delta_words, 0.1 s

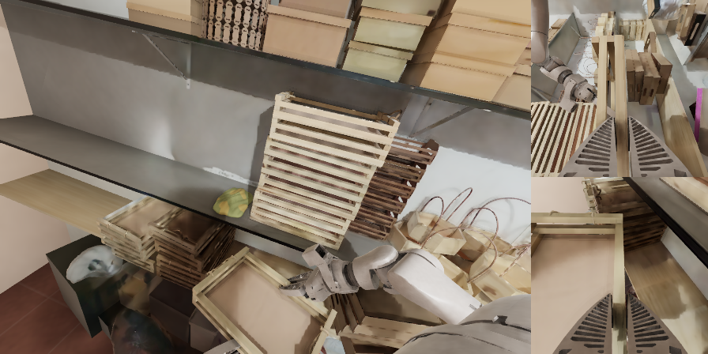R 190 613 441, -47 81 35, 59 0 81, 23. L 48 631 271, 84 -3 55, 3 100 1, 20. Base. Head -29 31. Camera 925, 9 46 88, 98 -20 0

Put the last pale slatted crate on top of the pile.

R left 1 up 1 open 15 L up 2 tipaway 0 close 20 B500500500
